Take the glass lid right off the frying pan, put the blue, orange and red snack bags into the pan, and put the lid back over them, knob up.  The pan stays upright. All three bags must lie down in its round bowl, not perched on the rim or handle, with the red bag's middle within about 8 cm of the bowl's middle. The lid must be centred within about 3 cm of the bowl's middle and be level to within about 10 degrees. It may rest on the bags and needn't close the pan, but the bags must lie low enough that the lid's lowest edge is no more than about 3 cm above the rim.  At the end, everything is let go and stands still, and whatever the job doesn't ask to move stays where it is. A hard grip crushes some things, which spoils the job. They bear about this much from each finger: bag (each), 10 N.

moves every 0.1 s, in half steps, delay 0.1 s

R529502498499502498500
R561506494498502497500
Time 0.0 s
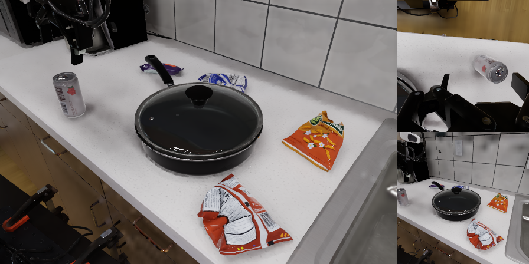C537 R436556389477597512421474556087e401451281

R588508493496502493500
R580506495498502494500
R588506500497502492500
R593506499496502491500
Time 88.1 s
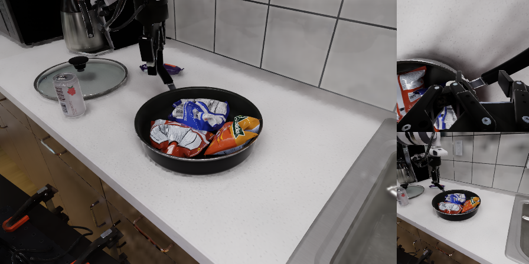C537 R476577419497600500515500599056e426454328

R444494517498504494500
R445494522498504494500
R436496530498502494500
R452496522498502494500
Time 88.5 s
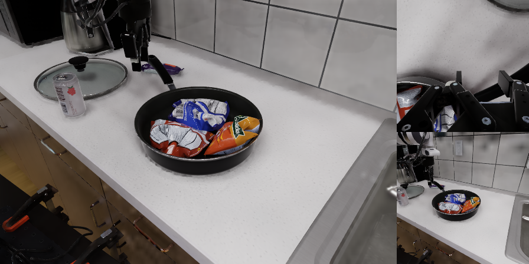C537 R466577425497600500516500599056e424454329

R451496527498502494500
R450496533498504494500
R441498541498504494500
R456502531498502494500
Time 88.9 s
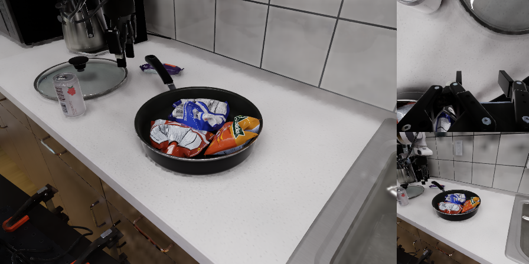C537 R456576430497600501516500599056e422454330

R454504535497502495500
R451506539497502495500
R442504547498504494500
R457504537498504494500
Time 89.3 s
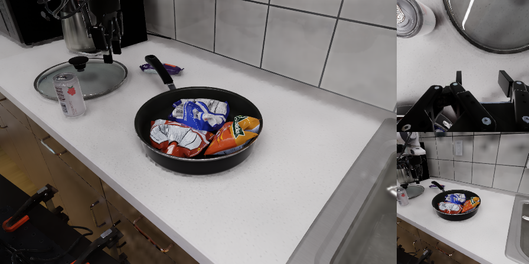C537 R446576435497600500515500599056e420455332

R454506539498502494500
R451506542498502494500
R441506548498502494500
R457504537498504494500
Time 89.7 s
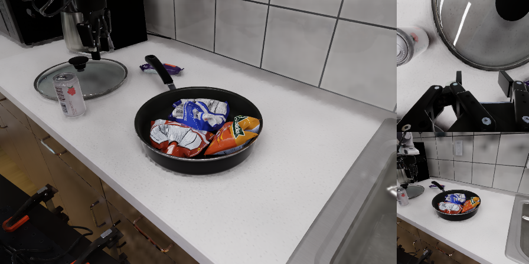C537 R437576441497600500515500599056e419456336

R455504541498504494500
R452504543498504494500
R446504549498502494500
R457506540
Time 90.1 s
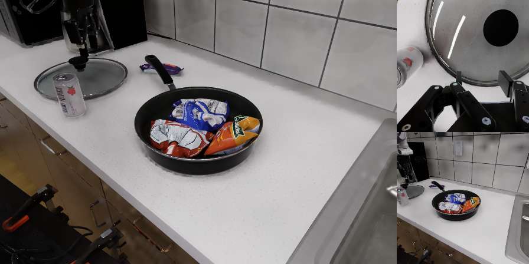C537 R427576447498600500516500599056e418458339

R463506538
R471506533
R476504530499504496500
R480504528499504496500
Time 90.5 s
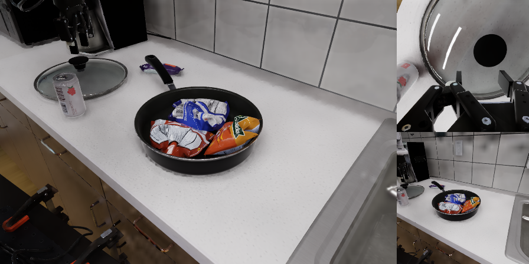C537 R419577452498600500515501599056e416460343

R484504523499504496500
R487504520499504496500
R490504518501502494500
R492504517500502493500
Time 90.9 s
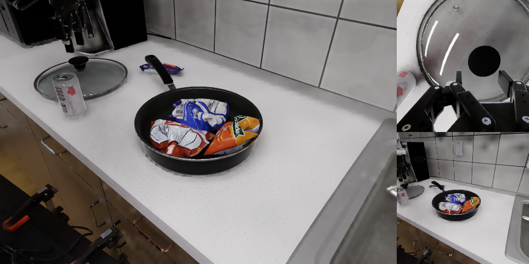C537 R416577455497600499516501599056e416462345

R493502514500502493500
R491502515498504494500
R496502512499504496500
R502502511
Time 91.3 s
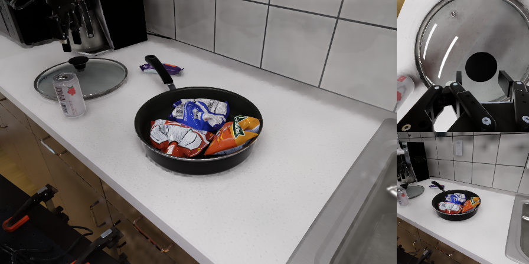C537 R413577456498600499515501599056e415462347

R507504507
R508504505
R507504503501502494500
R507502503501502494500
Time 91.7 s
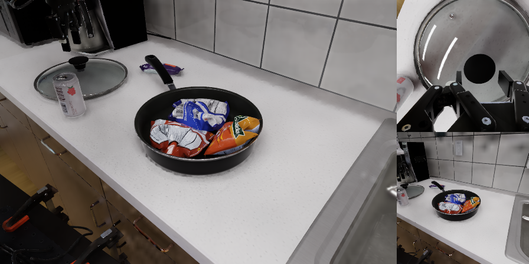C537 R413577457498600499516501599056e415463347

R507502503
R504502502
R502502503
hold
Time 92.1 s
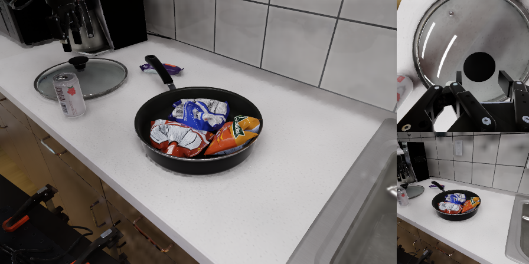C537 R413577457500600499517501599056e415463347

hold
hold
hold
R501506502500500500531
R502512503500500500531
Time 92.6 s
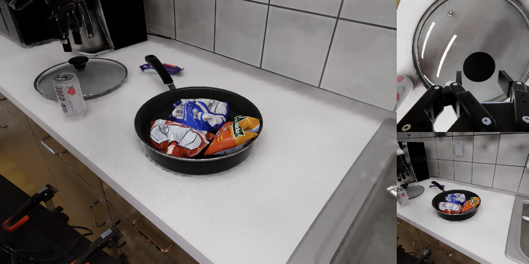C537 R413577457500600499517501599057e415463348

R501516504500500500530
R501520504501500502520
R502522506503500501511
R502522506
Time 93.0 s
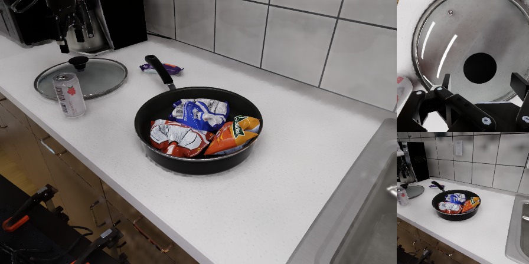C537 R414579457500600498517502599086e415464349

R502522506
R501520504
R501520504
R501520504
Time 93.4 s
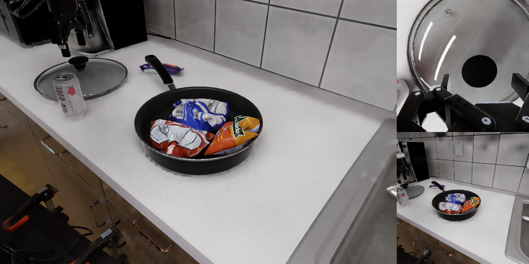C537 R414583458500600499516501599087e416465350

R502520503
R501522502
R501522502
R501522502
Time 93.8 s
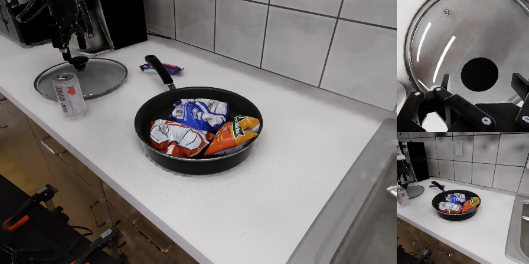C537 R413585458500600499516501599087e416466352

R503522501
R503522501
R503522501
R503522501
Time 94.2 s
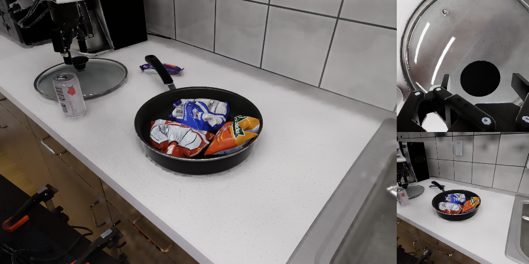C537 R413588458499600499516501599087e416467353

R504522499
R503520498
R503514498
R503508498
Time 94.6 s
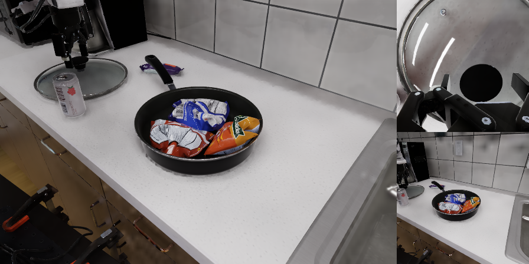C537 R413591458499600499516501599087e416468354

R505504497
R505502497
R505502497
R504502495
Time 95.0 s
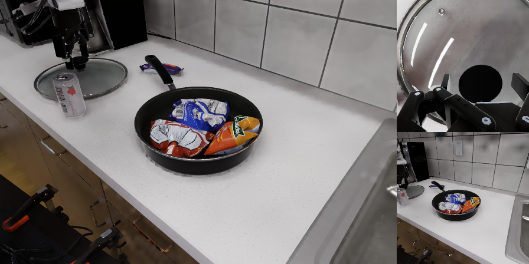C537 R413592459499600499517501599087e416469355

R501500494
R499500496
R498498497
R498496497
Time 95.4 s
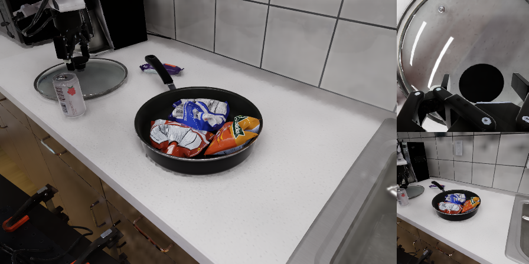C537 R414593458500600500517500599087e416469355

R499494498
R501494497
R501494497
R501496497
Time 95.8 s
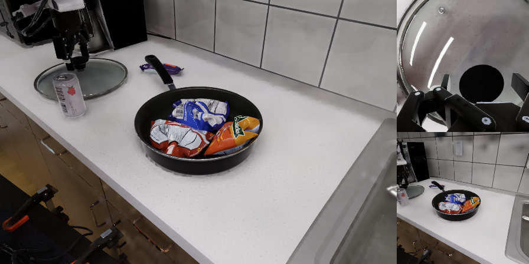C537 R414593459500600500516500599087e416469354

hold
hold
hold
hold
R500500500498500501460
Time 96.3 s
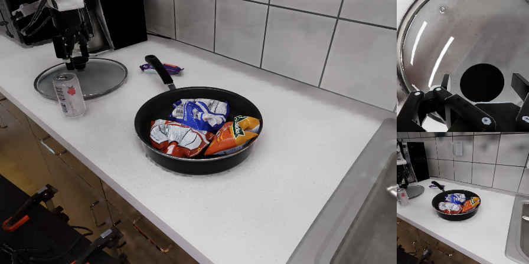C537 R414592458500600500516500599087e416468354

R500500500498500501460
R500500500498500501460
R500500500498500501460
R500500500498500501460
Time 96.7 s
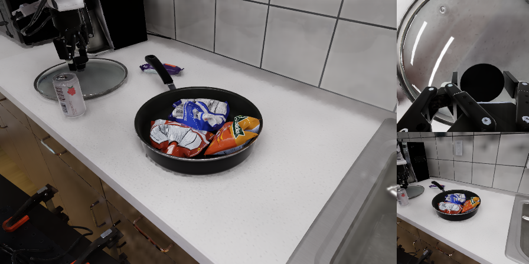C537 R414592458500600500516500599062e416468354

R500500500500500500460
R500500500500500500460
R500500500500500500460
hold
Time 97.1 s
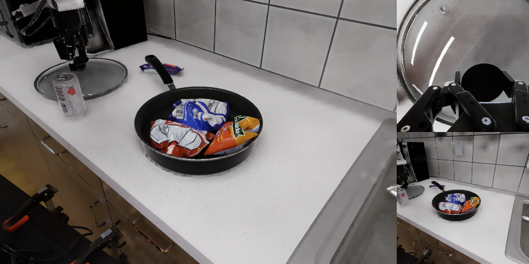C537 R414592458500600500516500599059e416468354

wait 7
R500488500
R500478500
R500450500
R500424500
R499390503
R499362506
R495384508
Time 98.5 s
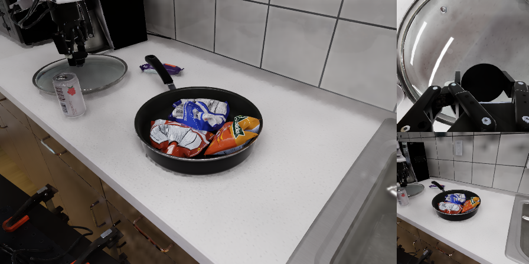C537 R414586457501600499517501599059e415466352

R493418507
R492454505
R489476505
R490484507
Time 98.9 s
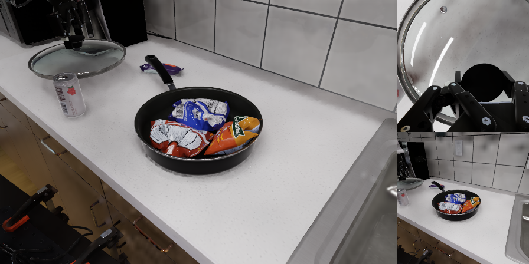C537 R415576457502600499518500598059e415463347

R490484507
R493484507
R497486507
R499490503
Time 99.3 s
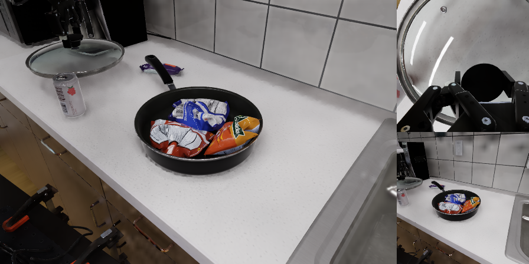C537 R414575458500600500517500599059e415463347

R500496500
R502500499
hold
hold
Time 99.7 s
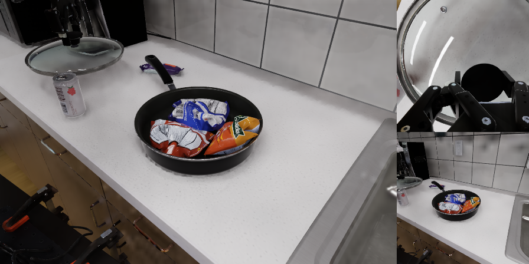C537 R414573458500600500516500599059e414462347

R503468498
R505432497
R517420486
R531420478
R552446459
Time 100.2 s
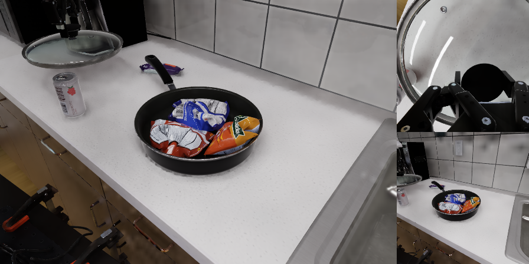C537 R414566458500600499516501599059e414461344

R571474444
R570496443
R573506436
R572508434
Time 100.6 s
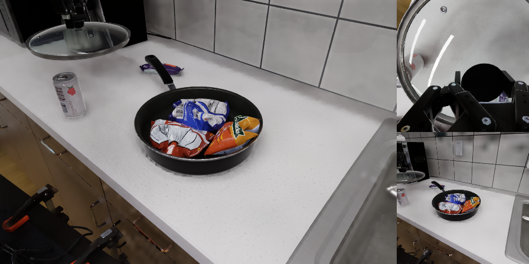C537 R423560452500600499516501599059e415457338

R573506433
R554504451
R557502451
R561502451507502500490
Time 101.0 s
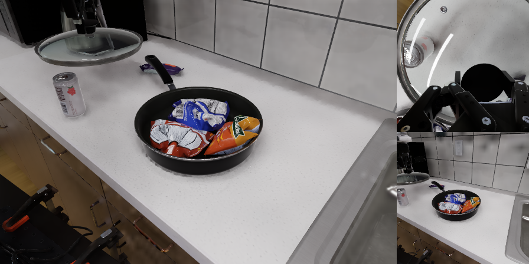C537 R432561443500600497516503599059e416455332

R571502444507502500490
R579502439506502498490
R583502437506500498490
R582502435508500497490
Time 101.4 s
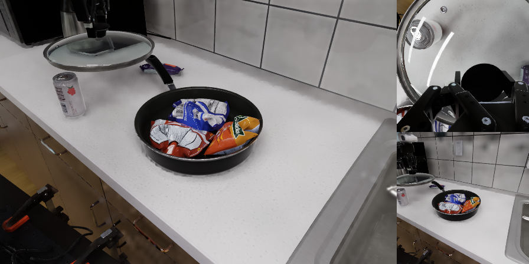C537 R442561435499600496517504599059e417453327

R557502456508500497490
R555502457508500497490
R559502455508500497490
R569502448508500497490
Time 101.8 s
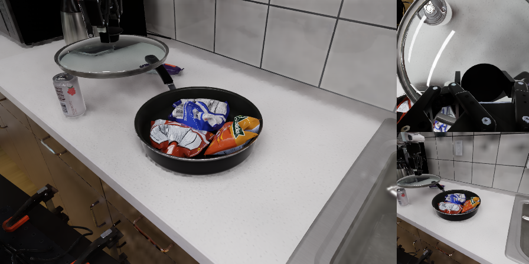C537 R451561427499600496516504599059e417451322

R581502440508502497490
R583502437508502497490
R583502437508502497490
R579502439508500497490
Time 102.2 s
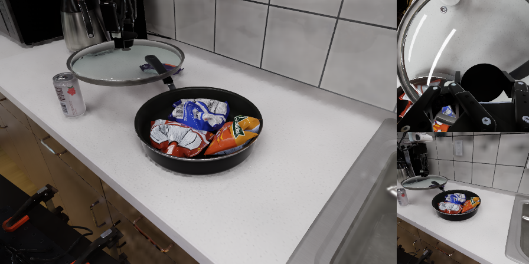C537 R462561418499600496517504599059e418450318

R579504439508500497490
R579504442508500497490
R581506440508500497490
R581506440507500496490
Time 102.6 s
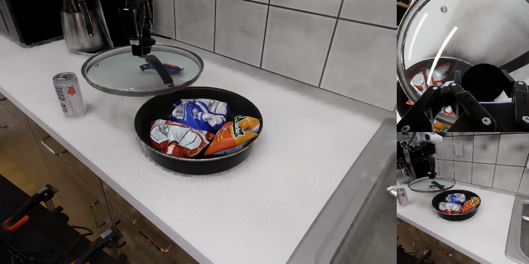C537 R474561408498600497516504599059e419449314

R581508440507500496490
R582508442507500496490
R582508442506500494490
R583508441506500494490
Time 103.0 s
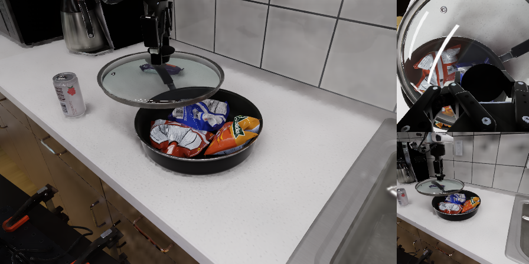C537 R485562398497600497517503599059e420449312

R583508441506500494490
R585510440506500494490
R570510454506500494490
R560528464503500493490
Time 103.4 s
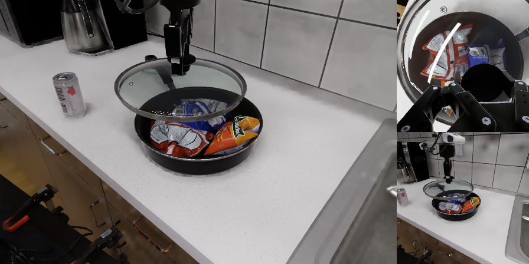C537 R496563389497600498517502599059e421449310

R549540476503500493490
R538542485503500493490
R531548492503500493490
R525548498503500493490
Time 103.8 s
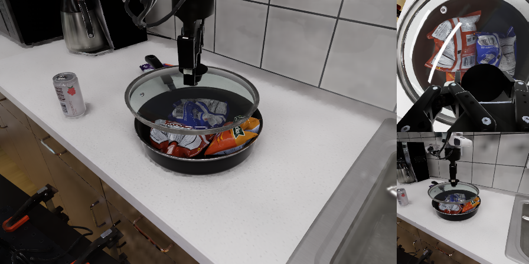C537 R501566384497600498517502599059e423449311

R521546503504500495490
R519542504
R519536504
R520532501503500493490
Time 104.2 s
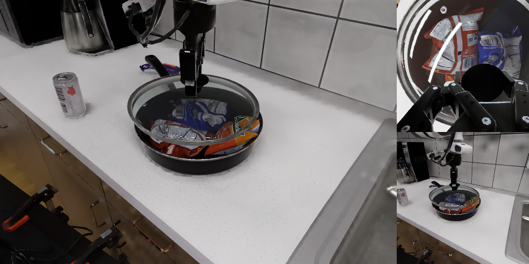C537 R501572384497600498516502599059e425450313

R520530501503500493490
R519528500503500493490
R519528500
R519522500
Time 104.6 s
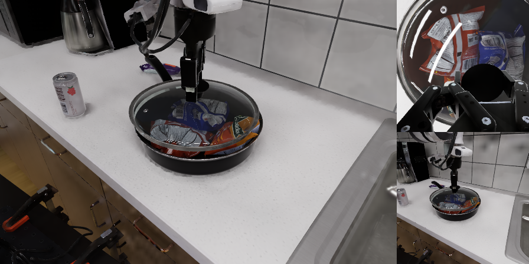C537 R501575384497600498516502599059e426451315

R519516500
R519512500
R517510501
R514508500
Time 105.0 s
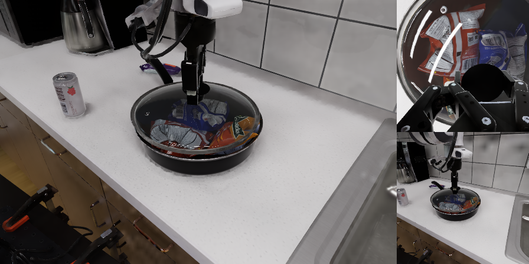C537 R502576384498600499516501599059e426451316

R509506499
R504502499
hold
hold
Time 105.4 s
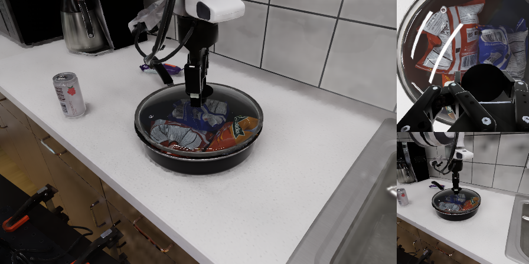C537 R504577384500600500517500599059e427451316

hold
R500498500500500500529
R500498500498500501529
R500498500500500500529
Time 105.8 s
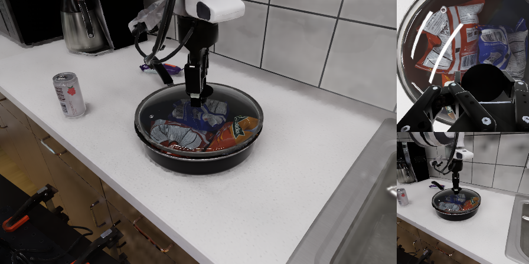C537 R504577384500600500517500599062e427451316

R497502499498500501522
R495506496497500502513
R494510494
R494510494
